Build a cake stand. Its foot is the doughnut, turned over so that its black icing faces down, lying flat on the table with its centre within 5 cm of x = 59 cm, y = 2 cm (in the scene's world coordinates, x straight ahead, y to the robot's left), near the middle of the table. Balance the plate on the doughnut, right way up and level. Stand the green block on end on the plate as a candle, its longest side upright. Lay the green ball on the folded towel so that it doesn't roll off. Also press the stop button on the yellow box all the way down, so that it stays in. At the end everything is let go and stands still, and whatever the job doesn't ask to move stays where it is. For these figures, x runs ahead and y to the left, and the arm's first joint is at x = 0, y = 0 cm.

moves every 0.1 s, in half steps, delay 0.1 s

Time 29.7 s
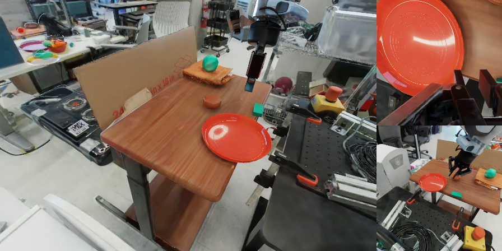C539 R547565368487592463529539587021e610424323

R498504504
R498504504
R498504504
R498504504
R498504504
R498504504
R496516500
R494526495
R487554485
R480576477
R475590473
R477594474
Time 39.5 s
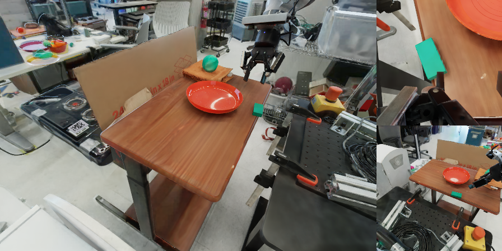C539 R561571394473577442423520561056e611439351

R551476461499446541500
R536478468498466523500
R526480472498480510500
R520482476497488501500
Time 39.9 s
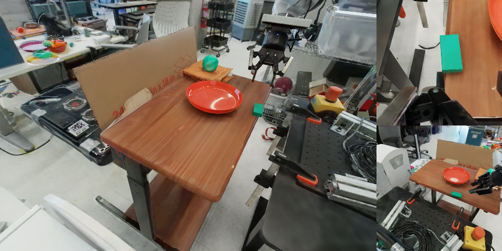C539 R566571391472571436408500539056e615439354

R519482478497492497500
R520482480497494497500
R519482482497496497500
R517482486
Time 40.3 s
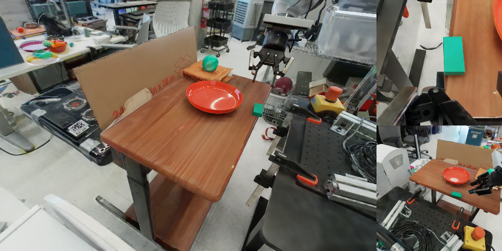C539 R567570390474571435407499536056e615438353

R514486489
R510490493
R503496497
hold
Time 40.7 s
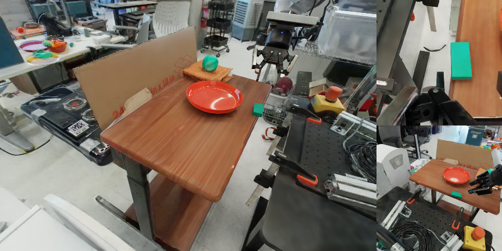C539 R569568388475571434406499535056e616437352

hold
R498504504
R498504504
R498504504
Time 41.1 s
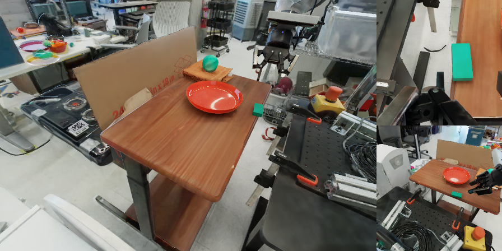C539 R569568388475571434406500535056e617436352

R498504504
R498504504
R498504504
R498504504
R496508500
R495514496
R492522490
R488530483
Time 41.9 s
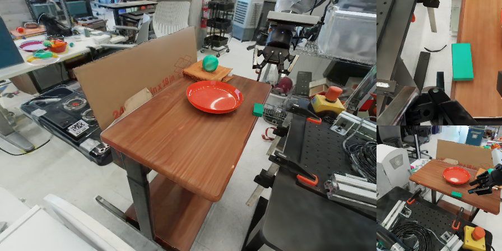C539 R569568388475570434407500536056e617437352

R485538475
R480546471
R477550468
R476552465
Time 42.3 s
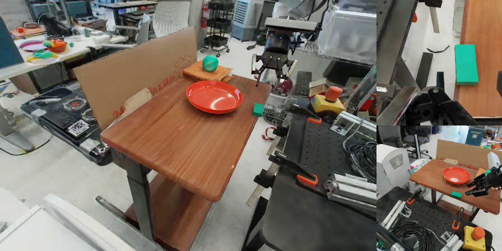C539 R568572385476570433406502535056e615438353

R478550466
R479548469
R479542473
R482538476
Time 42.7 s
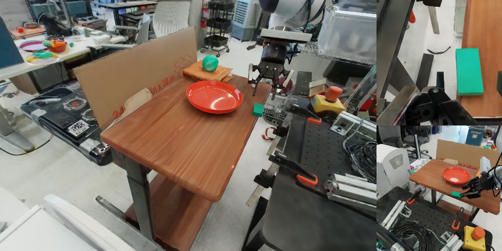C539 R566579380477570433406503535056e613440353

R485532480504500506500
R487526485504500506500
R488522488504500506500
R489518491504500506500
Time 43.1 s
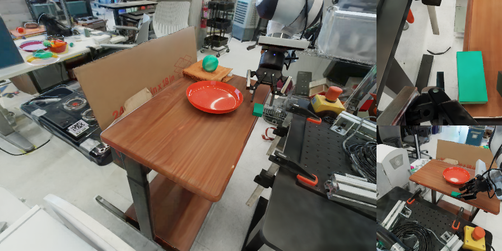C539 R565582377477570433406503535056e611441354

R490516493504500506500
R490514493
R490512493
R491512496
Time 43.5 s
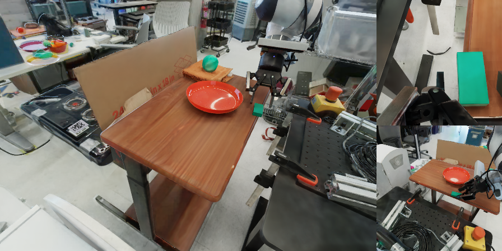C539 R564583377477570433406503535056e611442354

R491510496
R491510496
R491510496503502503460
R494510495503500503460
R497506497501500503460
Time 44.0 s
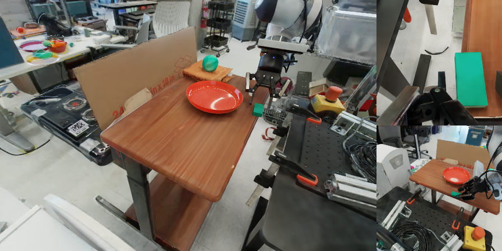C539 R564584376476570433406501535049e611442354

R498502499502500501460
R499486502500500500465
R499470502500500500471
R499438502500500500471
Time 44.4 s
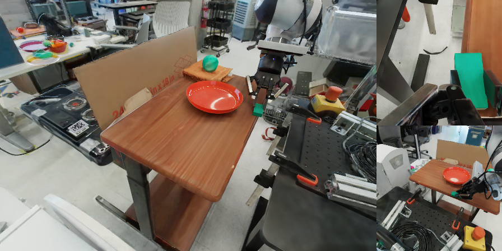C539 R563585376475571434406500535029e610442353

R499408502500500500471
R503400499
R511404494
R517430492498500495490
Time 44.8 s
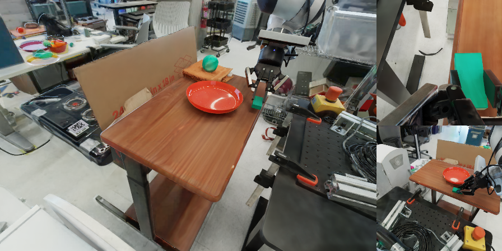C539 R561577377473571435406497535029e612438351

R520454489496500494490
R518472489497500492490
R518482489495500491490
R517482492495500491490
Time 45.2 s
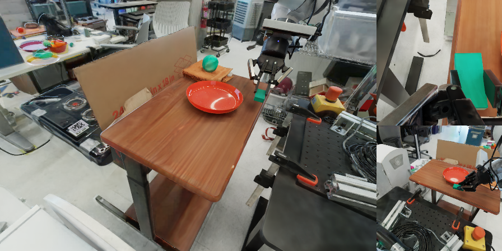C539 R561572377473571435407497536029e615434348

R516482494497498492490
R512482497
R507484499
R503490499
